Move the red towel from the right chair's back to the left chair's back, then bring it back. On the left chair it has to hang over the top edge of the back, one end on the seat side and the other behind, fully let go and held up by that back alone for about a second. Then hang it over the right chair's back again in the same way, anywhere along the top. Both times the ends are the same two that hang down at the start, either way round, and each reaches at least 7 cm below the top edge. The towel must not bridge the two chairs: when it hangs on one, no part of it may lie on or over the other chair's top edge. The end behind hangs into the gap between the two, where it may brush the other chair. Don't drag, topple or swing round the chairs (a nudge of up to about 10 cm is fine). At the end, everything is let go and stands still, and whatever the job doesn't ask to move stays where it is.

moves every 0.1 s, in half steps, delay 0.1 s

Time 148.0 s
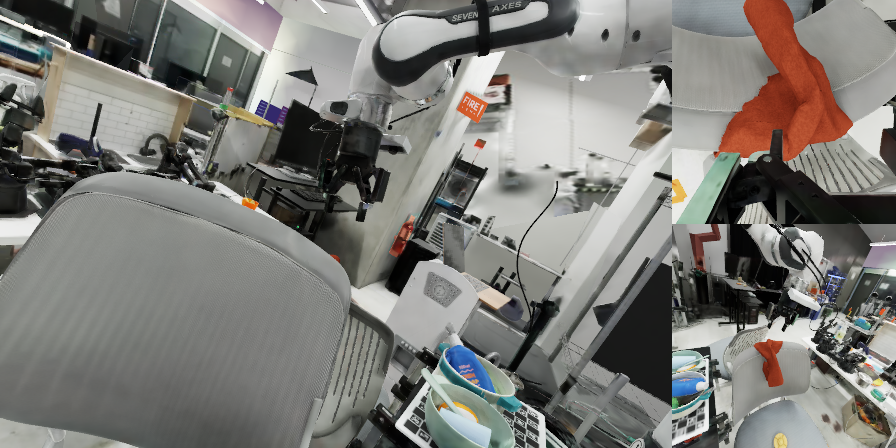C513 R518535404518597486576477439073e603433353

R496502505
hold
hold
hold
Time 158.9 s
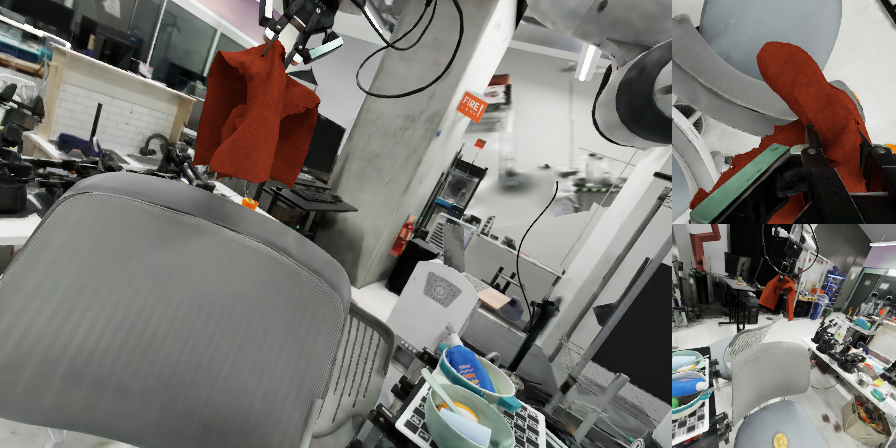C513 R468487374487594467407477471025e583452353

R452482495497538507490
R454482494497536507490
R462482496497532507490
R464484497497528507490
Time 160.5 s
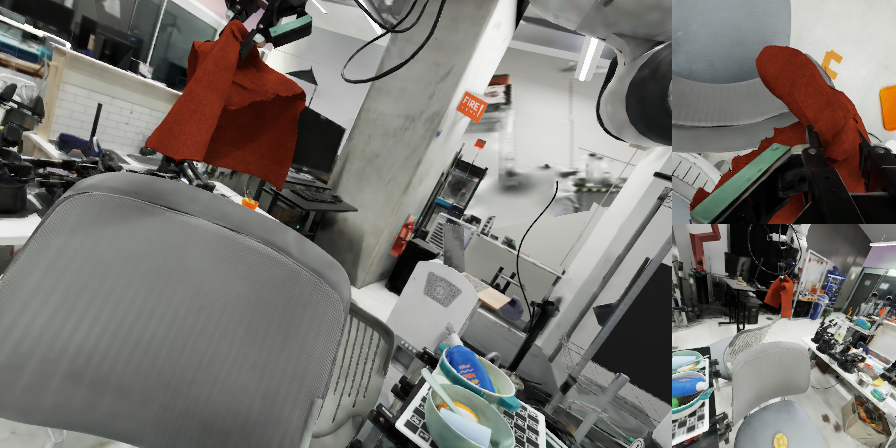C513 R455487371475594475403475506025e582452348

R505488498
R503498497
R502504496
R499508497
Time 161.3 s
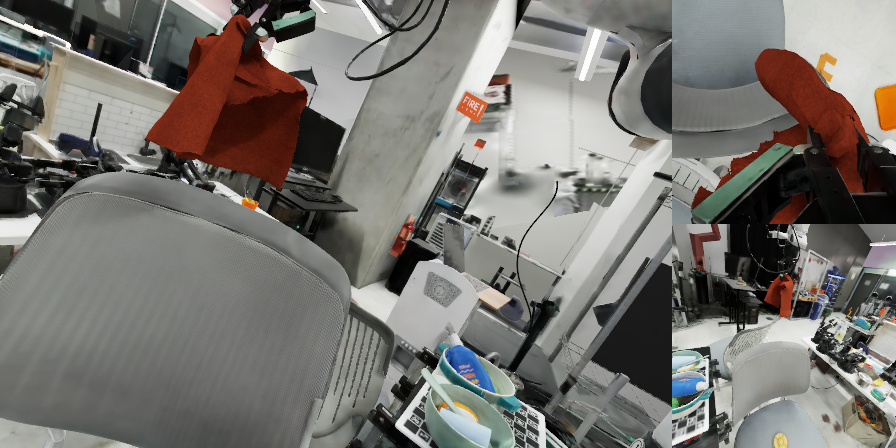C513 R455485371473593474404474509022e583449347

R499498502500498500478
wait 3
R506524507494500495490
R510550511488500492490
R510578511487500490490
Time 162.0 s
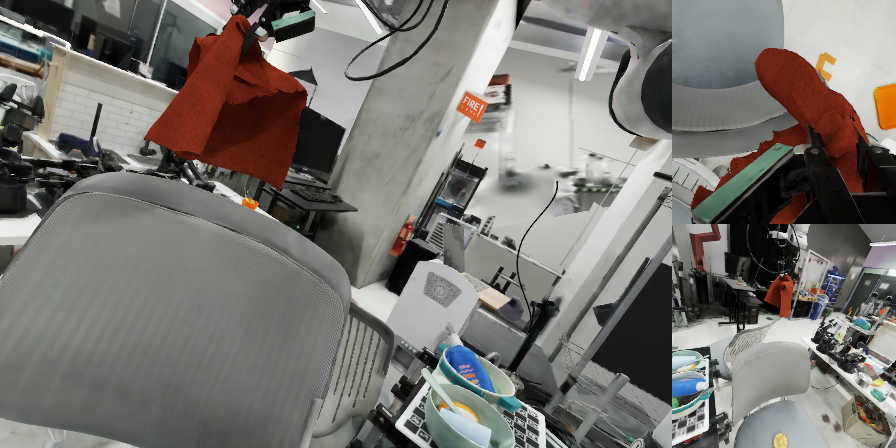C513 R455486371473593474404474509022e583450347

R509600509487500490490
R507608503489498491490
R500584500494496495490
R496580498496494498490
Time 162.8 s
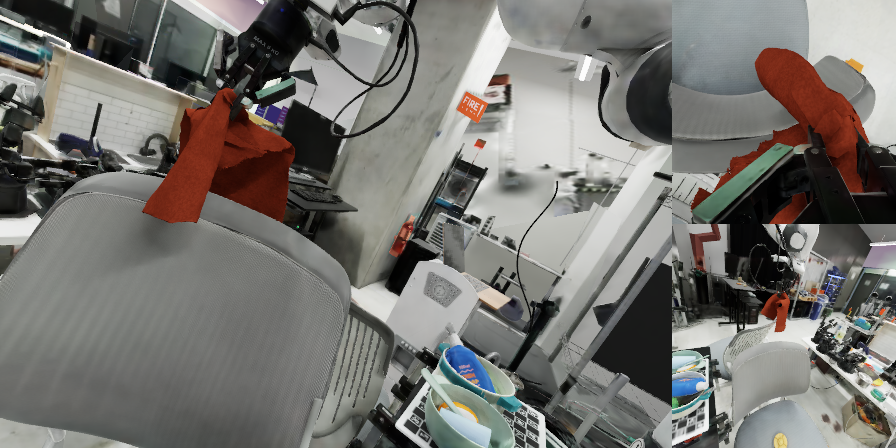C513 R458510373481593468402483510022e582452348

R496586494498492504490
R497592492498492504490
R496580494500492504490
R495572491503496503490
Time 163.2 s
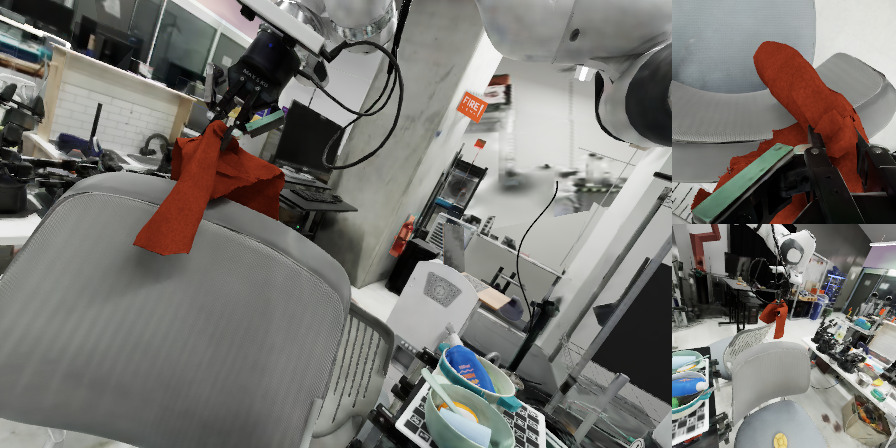C513 R458522373482593467402483508022e581453348

R494562489
R493554486
R493548486503498503490
R494540489
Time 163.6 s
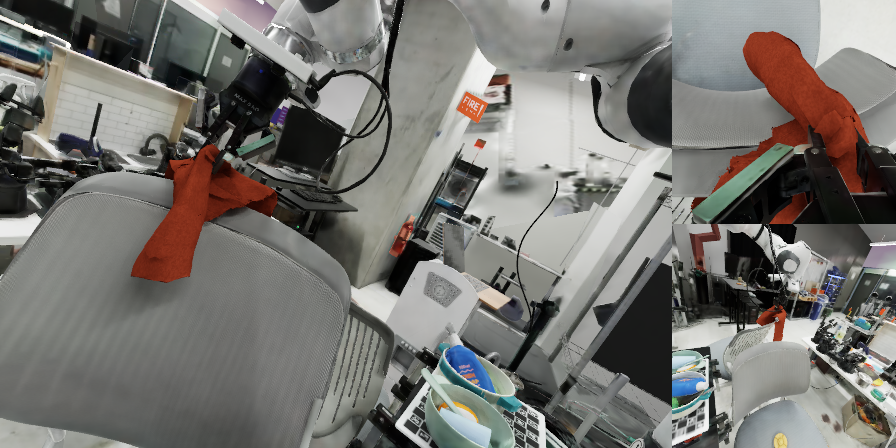C513 R459531372482593468402483507022e580453346

R493536490
R494532493503498503490
R494530493
R494530493
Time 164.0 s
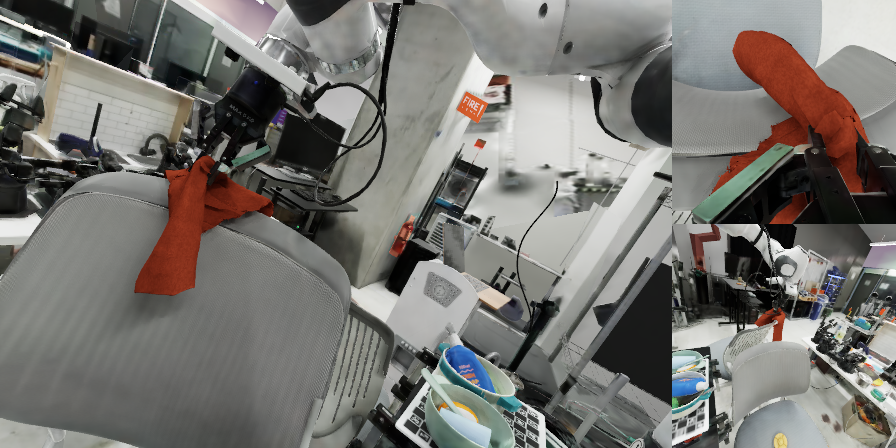C513 R458535371481593469402483508022e580453345

R494530493
R494526495
R495522496
R495518497
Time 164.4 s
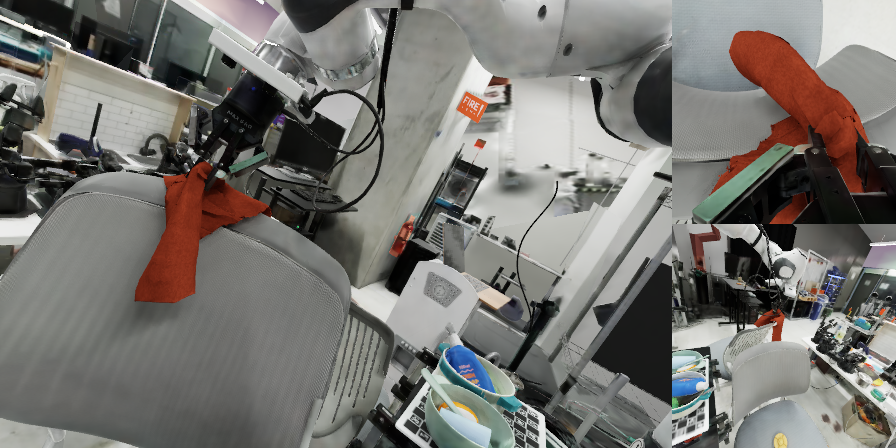C513 R459537371481593469402483508022e580453345

R493514497
R493514497
R493514497
R495512497
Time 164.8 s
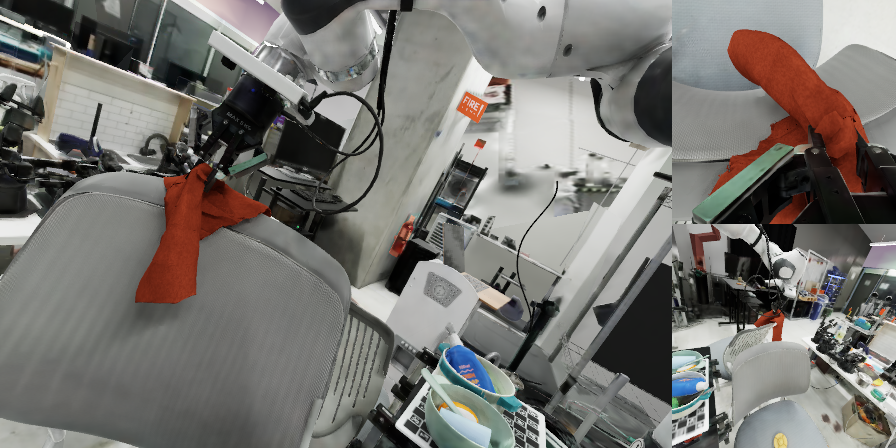C513 R459537371481593469402483508022e580453345

R495512497
R496510500
R497506501
R497504501
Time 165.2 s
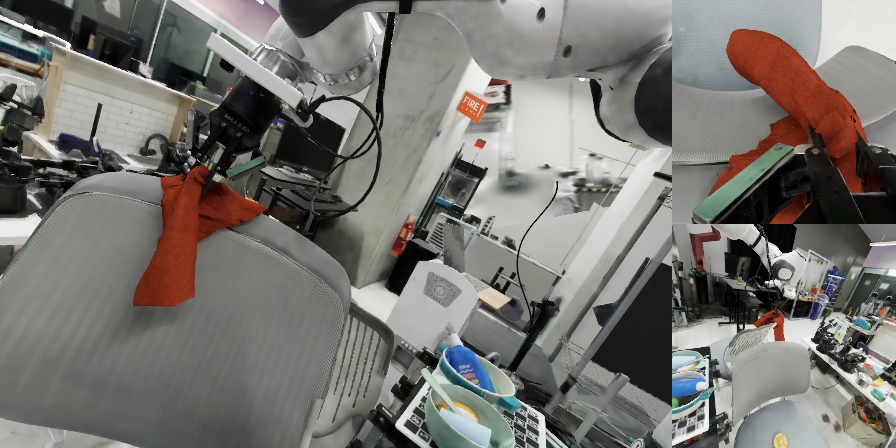C513 R458538370480593469402482507021e580453345

hold
hold
hold
R499502502502500501540
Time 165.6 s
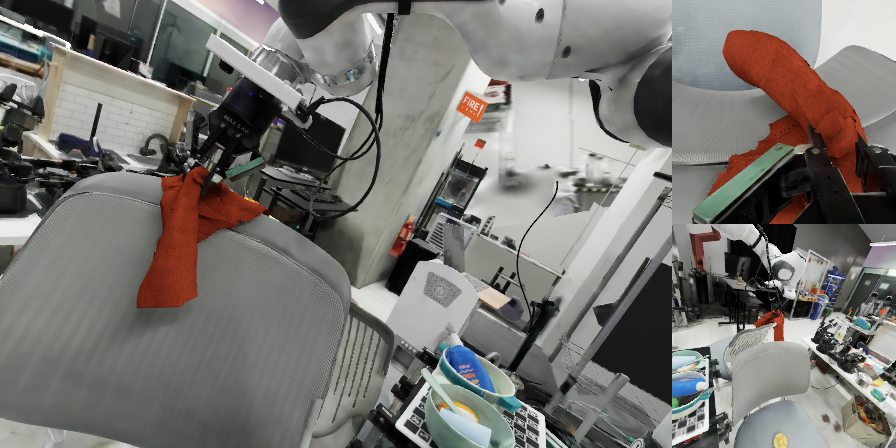C513 R458539370480593469402481507021e580454345

R499502502502500501540
R499502502502500501540
R503500503501500498539
R504496502501502498529
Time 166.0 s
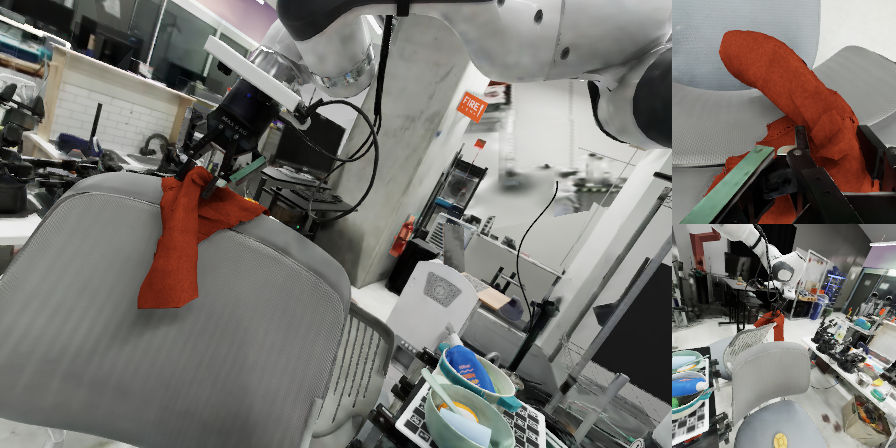C513 R457540370480593470402481506046e580454345

R504490502500500500520
R504488502500500500510
R504488502
R504488502
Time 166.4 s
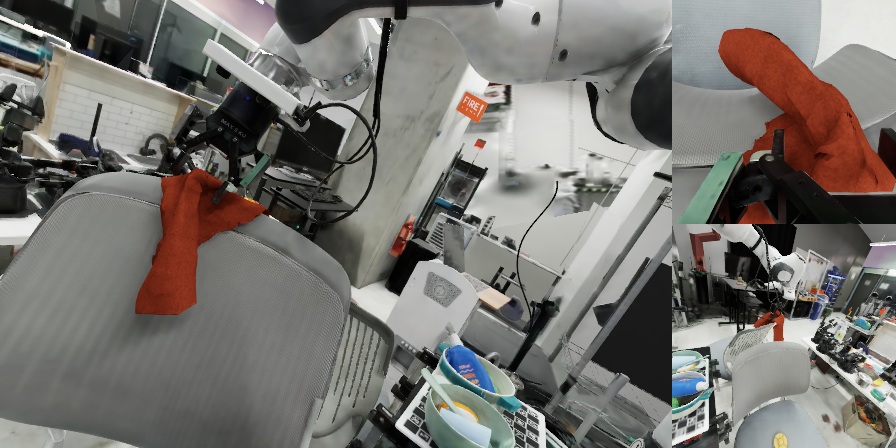C513 R457540370480593470402481506071e579454345

R504488500
R504490500
R505494498
R505500498
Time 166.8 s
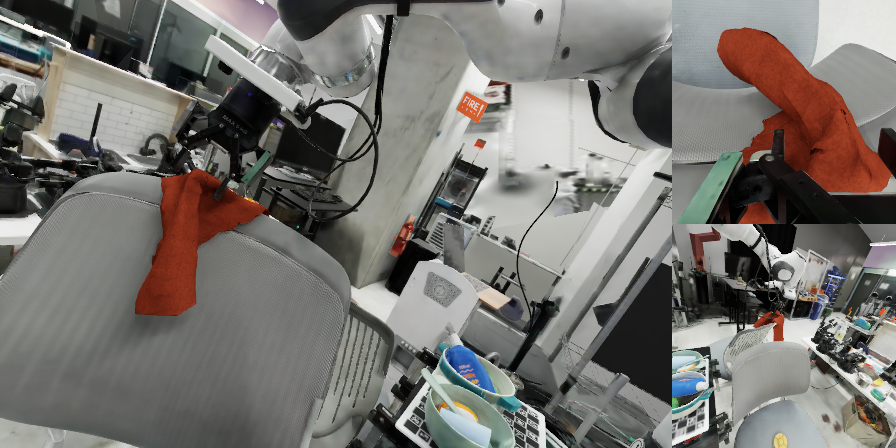C513 R457539371479593470402480506071e580454345

R506502496
R511490496505500498500
R514476493512498499500
R521454492522496499500
R527436488530494501500
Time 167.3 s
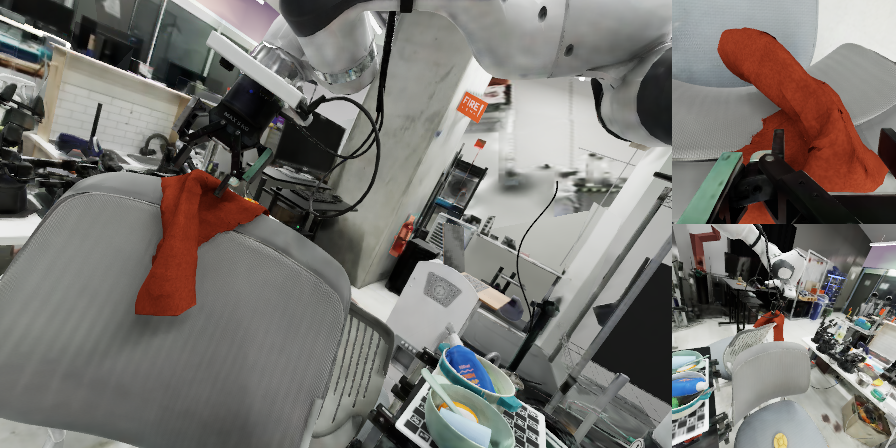C513 R457537371479594472402480505071e581452344

R529424485534494502500
R532420484535496505500
R525444489526500505500
R520472494516502503500
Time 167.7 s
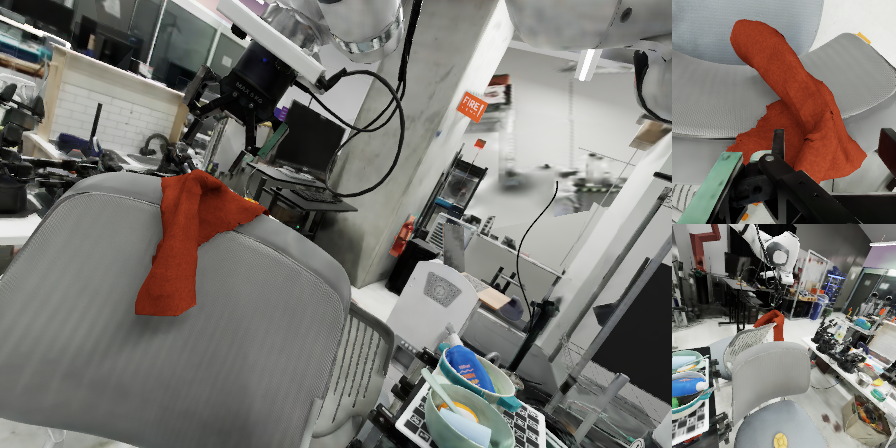C513 R460525369479597485402479497071e585445338

R514496502510504502500
R507508508506504501500
R502510510506504501500
R497506505505504503500
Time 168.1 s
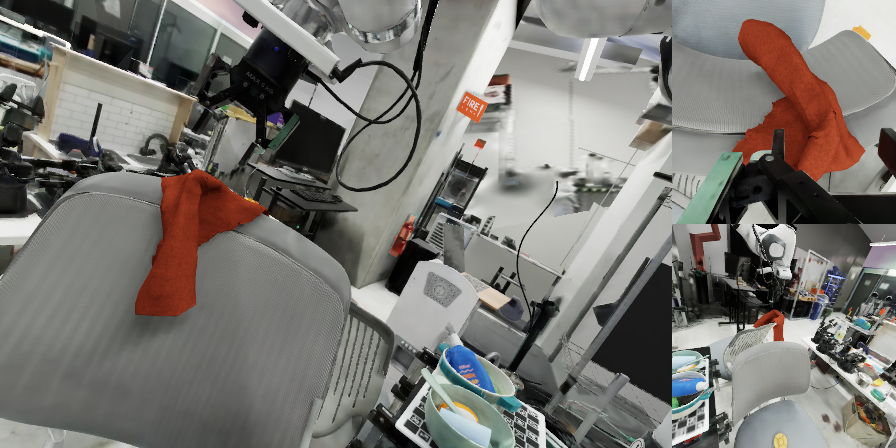C513 R463523368479597488402479496071e588441336

R497502501505504503500
hold
R499496497
R501496498
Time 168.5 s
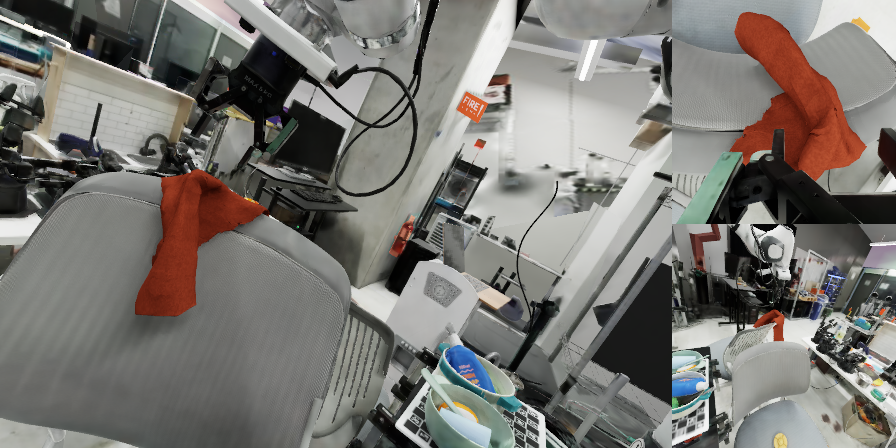C513 R462524369478597491403478497071e589441336

hold
hold
hold
hold
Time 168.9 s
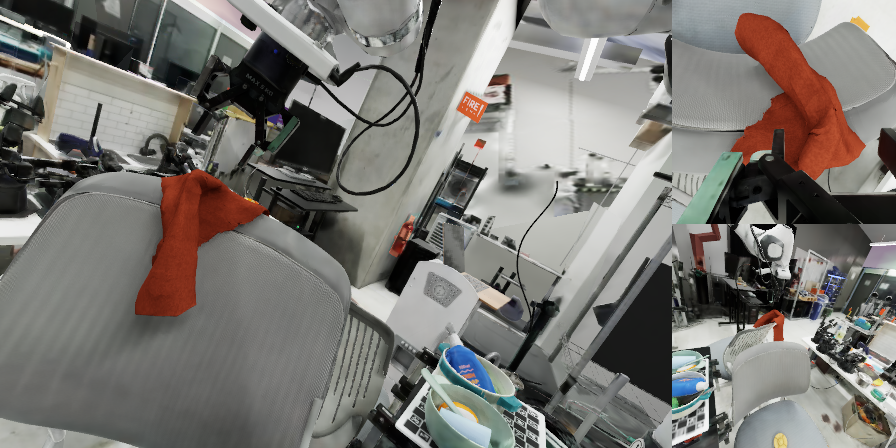C513 R462523369478597491403478497071e589440335

hold
hold
hold
hold
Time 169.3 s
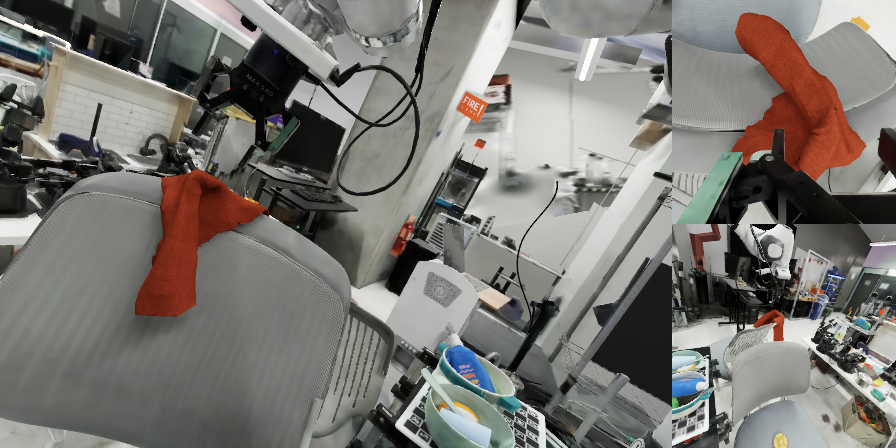C513 R462523369478597491403478497071e589440335

hold
hold
hold
hold
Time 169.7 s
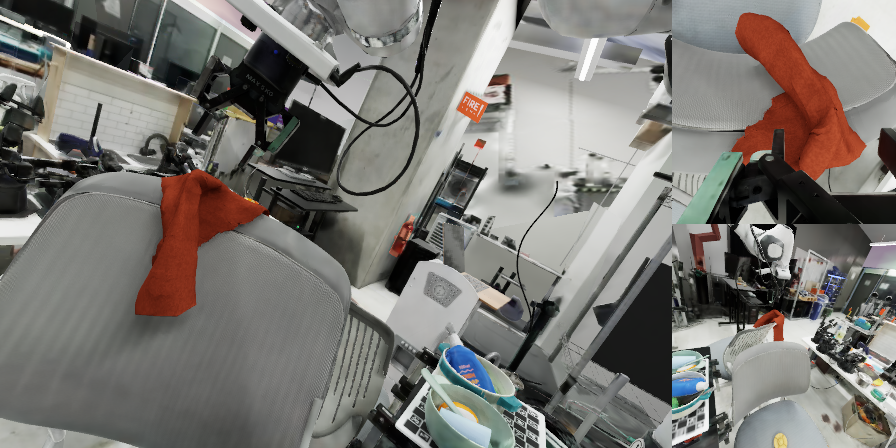C513 R462523369478597491403478497071e589440335

hold
hold
hold
R492530498508496497500
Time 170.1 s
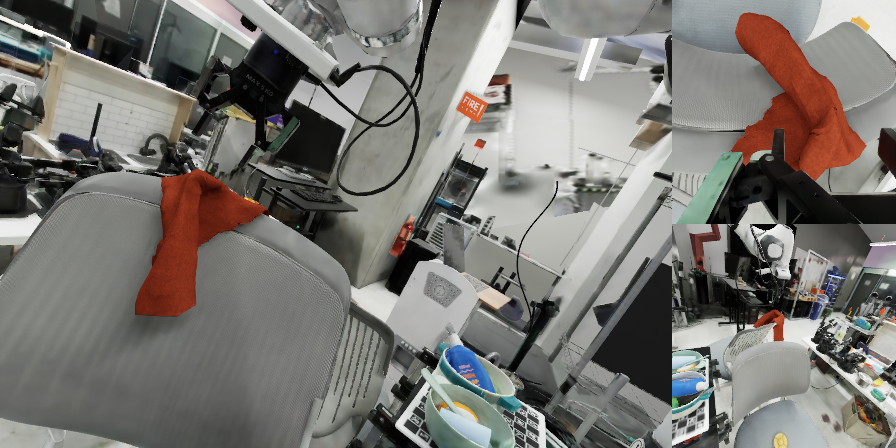C513 R462523369478597491403478497071e589440335

R486556498516492494500
R481574498521490492500
R481564498519492493500
R481558502513496495500
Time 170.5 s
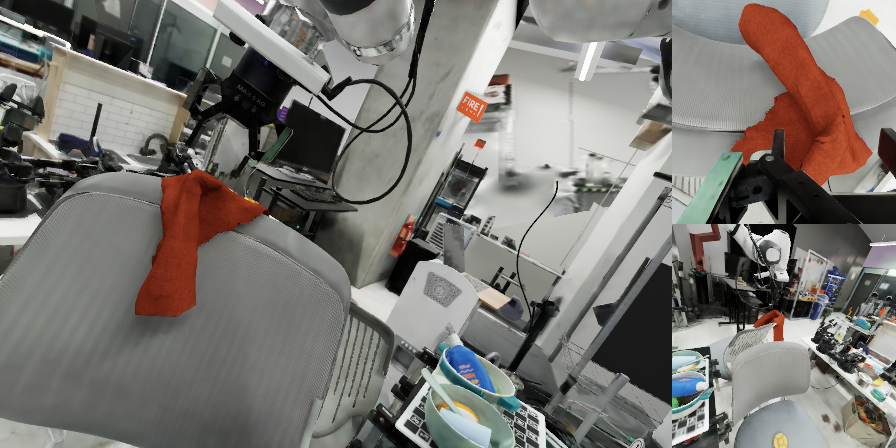C513 R462529368481598496402480492071e587442334

R483546508508500497500
R485538513
R484532515
R485528513
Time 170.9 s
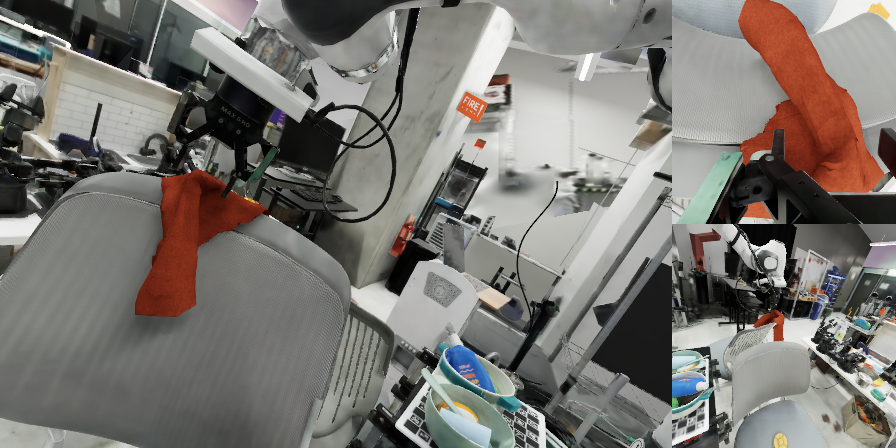C513 R461537367482598499402482490071e584445333

R483524512
R484522510
R484522510
R482522510
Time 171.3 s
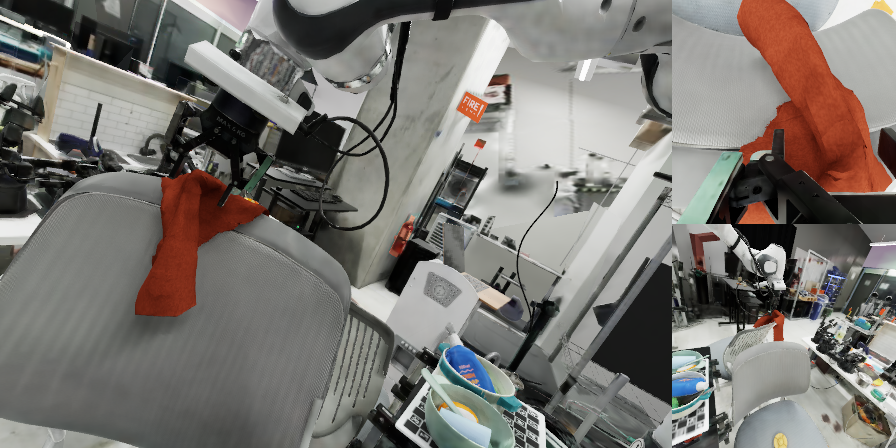C513 R460540367483598500402483490071e583447333

R483520508
R483514508
R484510506
R484504506
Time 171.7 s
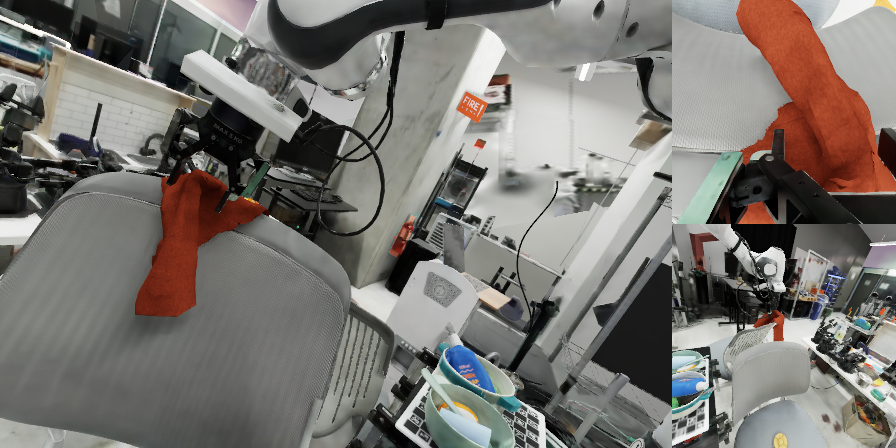C513 R460542368483598501402483490071e582448333

R484504506
R484502506
R487504505
R489504506
R491504505
